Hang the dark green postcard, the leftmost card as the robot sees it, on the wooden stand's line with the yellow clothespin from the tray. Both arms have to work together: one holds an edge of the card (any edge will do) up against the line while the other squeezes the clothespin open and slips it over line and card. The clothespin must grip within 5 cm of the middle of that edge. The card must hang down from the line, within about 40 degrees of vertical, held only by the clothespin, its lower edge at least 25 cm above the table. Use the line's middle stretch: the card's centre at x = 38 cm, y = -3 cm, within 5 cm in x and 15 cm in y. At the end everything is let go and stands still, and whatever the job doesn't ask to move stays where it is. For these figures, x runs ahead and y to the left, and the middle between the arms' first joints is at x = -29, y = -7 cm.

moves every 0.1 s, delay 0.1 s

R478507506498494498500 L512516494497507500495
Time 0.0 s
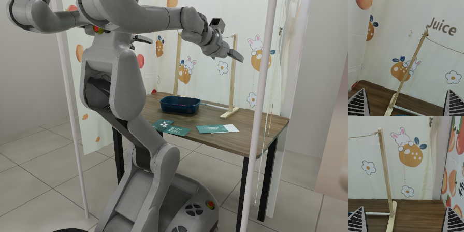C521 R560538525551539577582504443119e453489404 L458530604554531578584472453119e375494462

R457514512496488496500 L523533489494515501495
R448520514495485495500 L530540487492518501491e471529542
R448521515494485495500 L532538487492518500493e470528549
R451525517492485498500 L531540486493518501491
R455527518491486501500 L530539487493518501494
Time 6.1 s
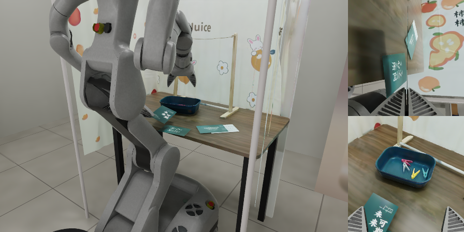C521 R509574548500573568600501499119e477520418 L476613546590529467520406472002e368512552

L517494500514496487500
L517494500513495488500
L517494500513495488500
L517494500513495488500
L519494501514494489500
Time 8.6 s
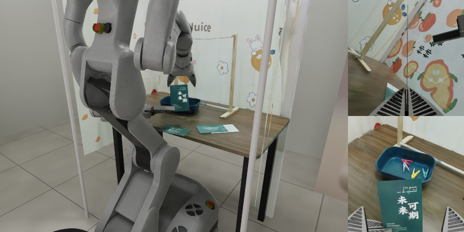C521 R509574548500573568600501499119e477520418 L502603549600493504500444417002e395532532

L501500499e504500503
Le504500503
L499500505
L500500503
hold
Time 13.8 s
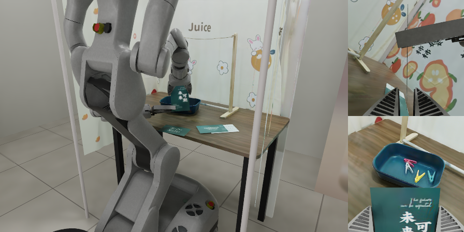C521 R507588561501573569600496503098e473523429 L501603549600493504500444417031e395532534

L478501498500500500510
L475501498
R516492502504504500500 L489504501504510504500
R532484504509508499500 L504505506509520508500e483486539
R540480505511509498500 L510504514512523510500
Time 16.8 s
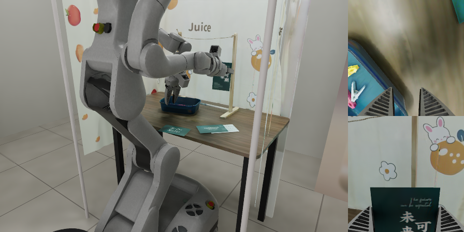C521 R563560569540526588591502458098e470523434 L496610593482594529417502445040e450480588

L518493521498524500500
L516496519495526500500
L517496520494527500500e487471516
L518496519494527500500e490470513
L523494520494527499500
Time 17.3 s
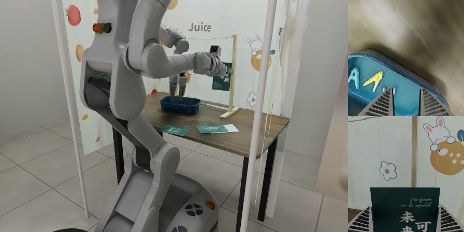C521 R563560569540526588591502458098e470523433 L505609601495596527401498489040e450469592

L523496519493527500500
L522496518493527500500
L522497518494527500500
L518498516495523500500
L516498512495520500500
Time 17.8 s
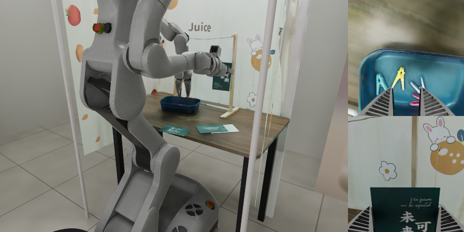C521 R563560569540526588591502458098e471523433 L516608610506599514406501535040e449461593

L512498508497515501500
L508499506498510501500
L505500502499505500500
hold
L499501499
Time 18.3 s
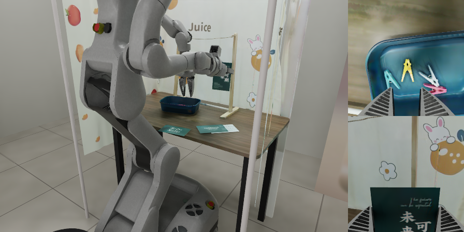C521 R563560569540526588591502458098e471523433 L519607613508599510412502548040e454462591

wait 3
L500515501
L501526503500499500500
L500528502
L500517500
L500514499
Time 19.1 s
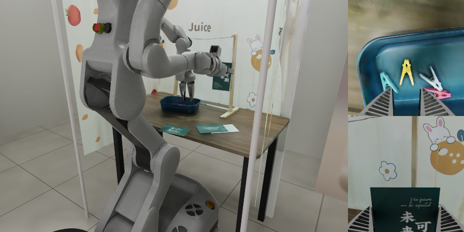C521 R563560569540526588591502458098e471523433 L520615614508599510412502548040e457468587

L501514501500499500500
L500515501
L500512500
L499510500
L500508500
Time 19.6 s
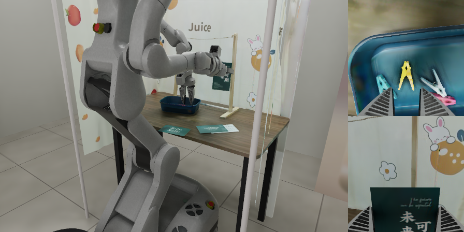C521 R563560569540526588591502458098e471523433 L520621615508599510412502547040e460473584

L500507500
L500507500500499500500
L500507500
L500506500
L500503499
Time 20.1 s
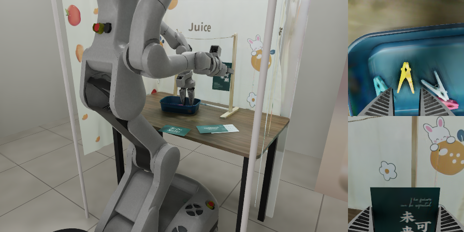C521 R563560569540526588591502458098e471523433 L520624615508599510411502546040e462476581

hold
hold
hold
L500505500
L500508500
L500506499
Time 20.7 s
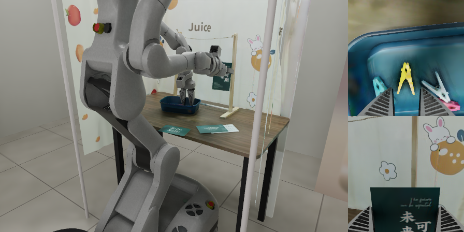C521 R563560569540526588591502458098e471523433 L520626615508599510411502546040e463478580

L500505499
L500506501
L500506500
L500506499
L501506500
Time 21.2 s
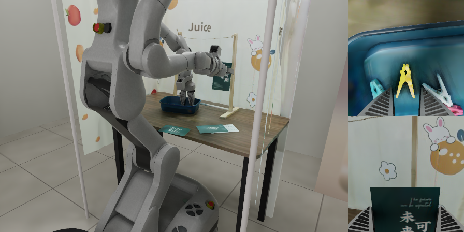C521 R563560569540526588591502458098e471523433 L521628616508599510411502546040e465481576

L500504500
L500503498
L500502498500500500469
L500502498500500500469
L500500500500500500485
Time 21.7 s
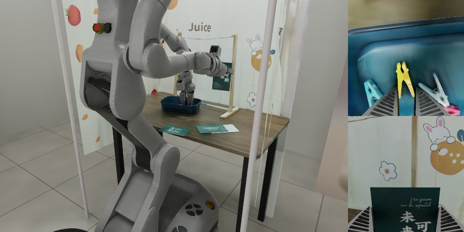C521 R563560569540526588591502458098e471523433 L520629616507599511411501546013e467483573

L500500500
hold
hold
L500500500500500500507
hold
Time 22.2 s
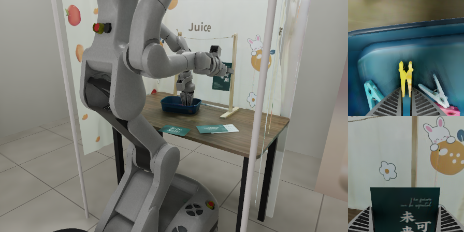C521 R563560569540526588591502458098e471523433 L520629616507599511412501547013e465481575

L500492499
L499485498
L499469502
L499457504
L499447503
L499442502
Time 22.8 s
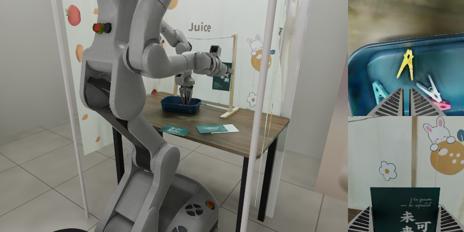C521 R563560569540526588591502458098e471523433 L518615612506599510412501548009e457470587

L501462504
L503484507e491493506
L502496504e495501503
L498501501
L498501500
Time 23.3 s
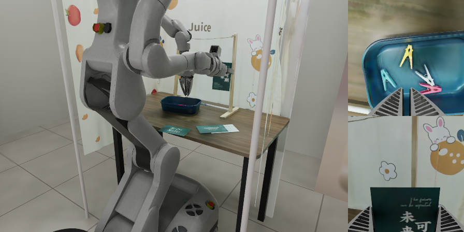C521 R563560569540526588591502458098e471523433 L518606613507599511412501547009e451461592

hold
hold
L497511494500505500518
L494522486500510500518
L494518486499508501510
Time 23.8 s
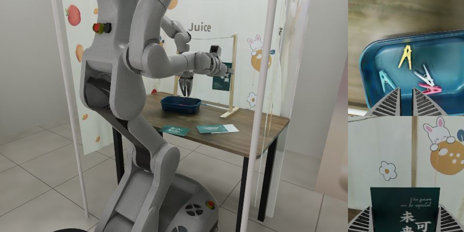C521 R563560569540526588591502458098e471523433 L517610612508599511415501552025e452462592

L497516488499506500517
L498518491500507500516
L496519490499507501508
L498512493499504500500
L500510497
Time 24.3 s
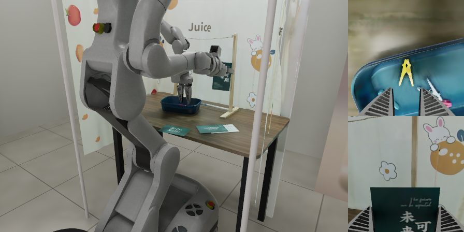C521 R563560569540526588591502458098e471523433 L516617607508599509421501561040e454467590

L501511500
L500511500
L499510499
L500508499
L500507499
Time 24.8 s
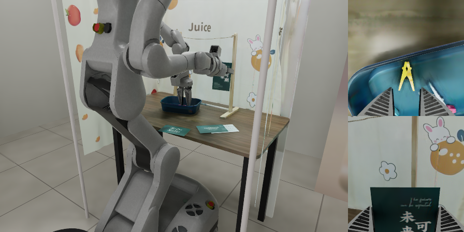C521 R563560569540526588591502458098e471523433 L516621608508599509421501561040e455470588

L500507499
L500508499
L500506499
L500503499
L499501499
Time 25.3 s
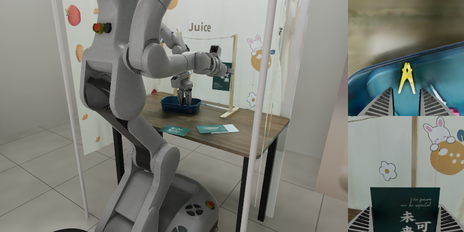C521 R563560569540526588591502458098e471523433 L516623608508599509421501561040e456472587

hold
hold
hold
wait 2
L501504500
L501508499
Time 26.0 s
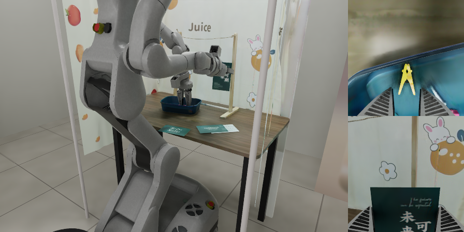C521 R563560569540526588591502458098e471523433 L516624608509599509421501561040e456472587

L500507498
L499506498
L500506499
L500506499
L500506499
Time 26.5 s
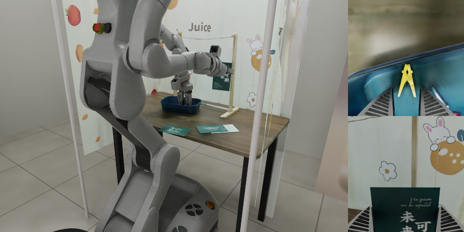C521 R563560569540526588591502458098e471523433 L517627608509599509421501561040e458475585

L500506499
L499504498
L499503498
L499501499500500500469
L500501499500500500469
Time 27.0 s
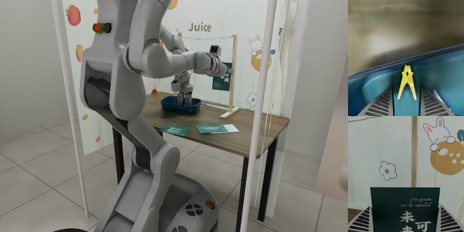C521 R563560569540526588591502458098e471523433 L517629608509599509421501561023e459476584

L500500499500500500486
hold
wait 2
L500500501500500500506
hold
hold
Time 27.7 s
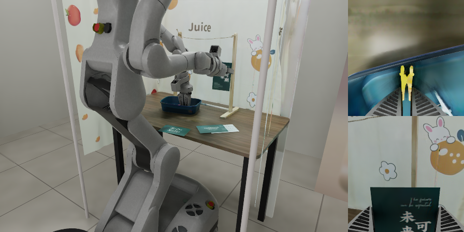C521 R563560569540526588591502458098e471523433 L517629608509599509421501561013e458475585

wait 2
L500493500
L500485499
L501470501
L503459503
L504448505
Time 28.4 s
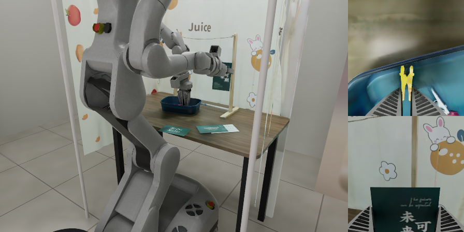C521 R563560569540526588591502458098e471523433 L516619606508599508421501562013e455469588

L503443505
L504463506
L503485505
L501497501
L502498501
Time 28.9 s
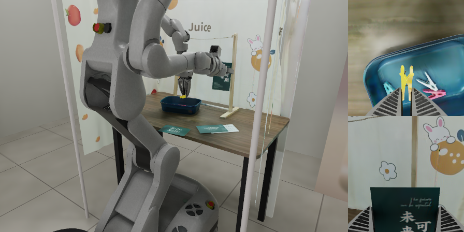C521 R563560569540526588591502458098e471523433 L516606607508599509421501562013e449458594

L502498501
L502498501
L501499501
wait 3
L502486501504506497500
L504472502507512493500
L505465504508515491500
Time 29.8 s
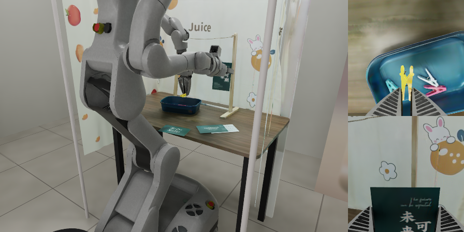C521 R563560569540526588591502458098e471523433 L517600607514598513427501568013e445454595

L505464504508515490500
L504464503508515490500
L504464503508514491500
L505463503508514491500
L505464503508515490500e462487505
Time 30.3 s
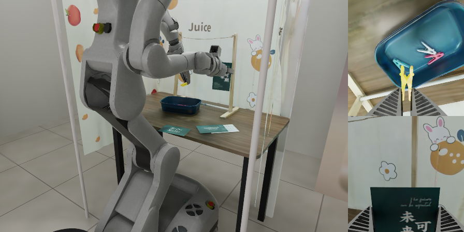C521 R563560569540526588591502458098e471523433 L520582610534592521448499585013e430443600

L505464502508515490500e461490504
L502467500507515492500
L504468499508515492500
L506468500508515492500
L509464498504516493500
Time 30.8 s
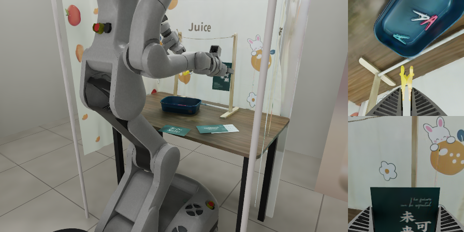C521 R563560569540526588591502458098e471523433 L524565610555581522473492596013e414436600

L512460498501517494500
L514459499501518496500
L515460499502518496500
L518460500502518496500e492491496
L519460500501518496500e496493498
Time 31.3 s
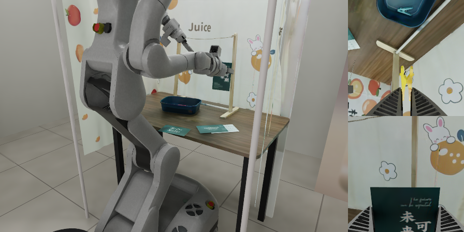C521 R563560569540526588591502458098e471523433 L535542608568574503505491599013e407429598

L513468501501517496500
L513470502501517494500
L515469503502516490500
L513474503503514488500
R498490520504501496500 L510478502503514487500
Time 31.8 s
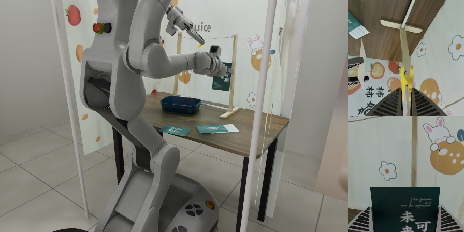C521 R563560569540526588591502458098e471524435 L542525608575564484533484593013e407429598

R496481541508502492500 L510478503503514487500
R496475550511502490500 L509479504502514488500
R497473550511502490500 L509480504502514488500
R495473550511504490500 L509482504503514488500
R494472550511506490500e514509537 L509483503503514488500
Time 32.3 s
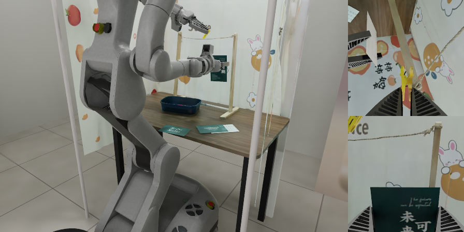C521 R560550592547505588588495453098e473527448 L549511611583546467549469581013e412436600

R492471549511509491500e514507542 L507487502502513490500
R492470548510512490500 L506490501502511492500
R491473543509511491500 L505495500502508494500
R491475538508509493500e517498547 L504498499501506496500
R493481528506506495500e520500534 L501503498500503499500
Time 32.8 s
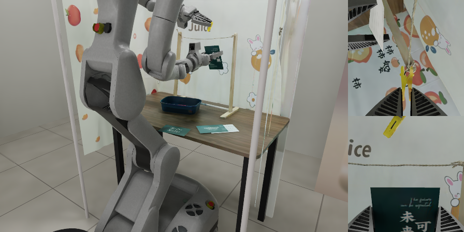C521 R555539613562484577577491437098e478528468 L552502612582535455557458571013e422443601

R497484520505504496500 L500505498
R500491510503502498500 L499504498
R498494505 L499504498
R498497501 L498504498
R498498501 L498504499
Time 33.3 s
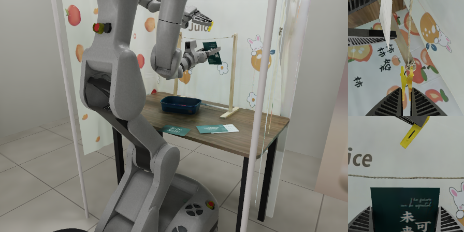C521 R555536618564479574574491434098e483528477 L552503612582535454557458570013e424445601

R498498501 L499504500
L499503500
L499502499
hold
hold
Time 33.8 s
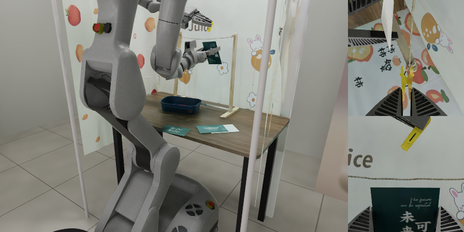C521 R554535618564479574574491434098e483528478 L552503611582535454558458570013e425445601

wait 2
R504497504 L503505503
R507494509500499499500 L506511505
R506497507e514504501 L505507502
R508500506500499500500e516505500 L505505501500499499500
R510499506 L505504503
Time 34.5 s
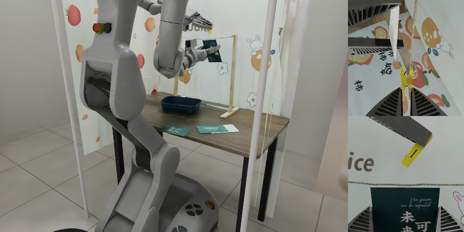C521 R555533621562477575575491435098e486528479 L553507613582536455557458571013e428448601

R509498506 L505506503
R505500504 L503503501
R505502503500499501500e511503500 L503501500
R506502504e513503500 L504501501
R507500504 L504502501500499499500
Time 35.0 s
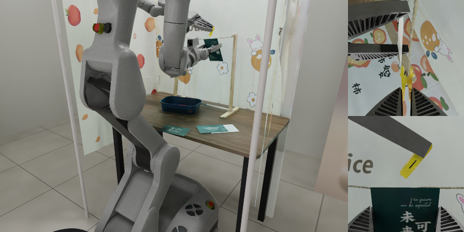C521 R557531624561476576576492436098e490529480 L555510615582536455557458571013e430450601

R506500503 L504502501
R506501503 L503503502e509500498
R505502503500499500500 L503502502e510500498
R504503502e508502500 L504495500
R504502500 L502495500
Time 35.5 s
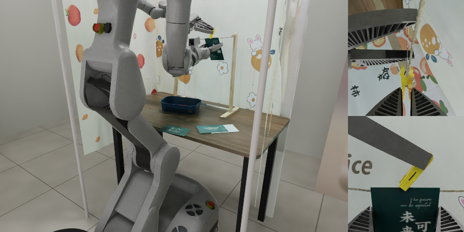C521 R559531625560476576577492436098e492529481 L556513615582536456556458571013e432451600

R503501500 L501496500
R502502499 L501496500
R502502499 L501496500
R502502499 L501497500
L501498500
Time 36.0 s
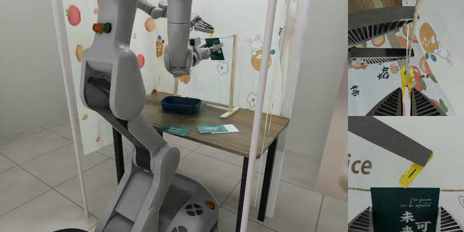C521 R559531625560476576577492437098e493529481 L556512615582535456556458571013e433451600

hold
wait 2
R501502501 L501501501
R501502501 L502502501
L502505501
L502507500
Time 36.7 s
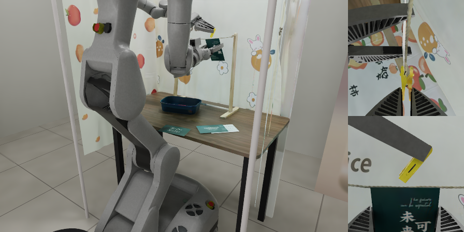C521 R560532625560477576577492436097e493529481 L557512616583535456556457571013e434451600

L502508500
L501507500
L501508500
L501507500
Re505501499 L501505500
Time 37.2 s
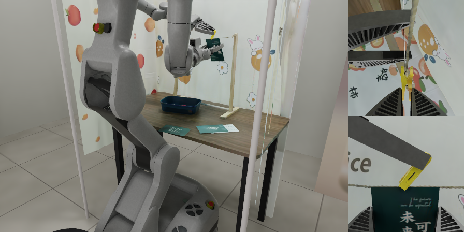C521 R560532625560476576577492436097e494529481 L557514616583535456556457571013e436454599

Re505501499 L500503499
L500502499
hold
L500502499
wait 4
R500501501 L500501501
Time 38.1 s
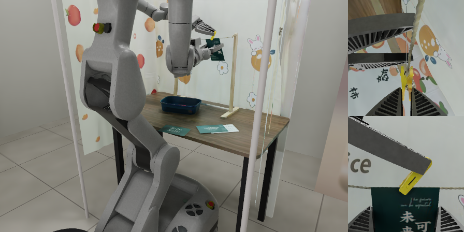C521 R560531626560476576577492436097e495530481 L557515616583535456556458571013e437454599

L501502501
hold
hold
hold
hold
hold
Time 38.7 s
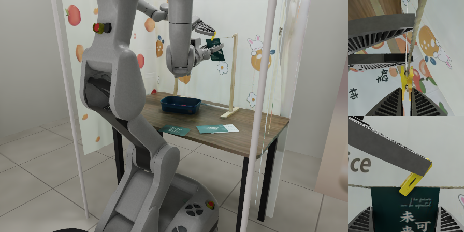C521 R560532626560476576577492436097e495530481 L558516616583535456556458571013e437455599

hold
hold
R500498500
R500497500
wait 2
R500502500
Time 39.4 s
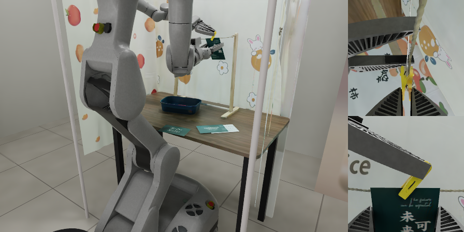C521 R560531626560476576577492436097e495530481 L558516616583535456556458571013e437455599

R500502500
R500502500
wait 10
L499500500
L499499500
L500499500500500501527
L500499500500500501527
L500500500500500500515
hold
